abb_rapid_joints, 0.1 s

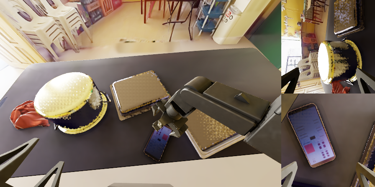R joints -63 21 83 -61 13 70 -10, 471 -112 99, -12 29 -95, 78 61 9, 98. L joints 52 -62 -104 134 -21 23 -66, 336 194 284, 91 -16 -39, -41 -16 -90, 94. Camera 322 -28 564, 55 3 -84, 0 -100 -3
T_ROB_R: MoveAbsJ [-63.3,21.2,83.0,-61.0,13.0,70.1,-10.2], vmax, fine, tool0;
T_ROB_R: g_MoveTo 98.3;
T_ROB_L: MoveAbsJ [52.4,-62.4,-104.3,134.4,-20.5,22.8,-65.8], vmax, fine, tool0;
T_ROB_L: g_MoveTo 93.9;

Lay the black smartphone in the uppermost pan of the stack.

T_ROB_R: MoveAbsJ [-62.9,20.0,86.8,-66.5,17.0,70.1,-7.2], vmax, fine, tool0;
T_ROB_R: g_MoveTo 99.3;
T_ROB_L: g_MoveTo 94.9;
